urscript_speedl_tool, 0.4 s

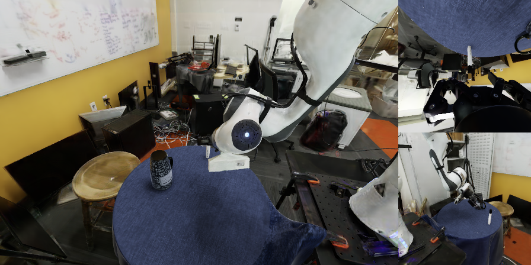R 75 438 564, -11 64 76, -99 0 -15, 88. Camera 602, 2 57 82, 100 -3 0

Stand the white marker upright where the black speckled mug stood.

speedl(in_tool([-0.001, 0.001, -0.001, 0.00, 0.00, 0.00]), a=5)
rq_move(0)
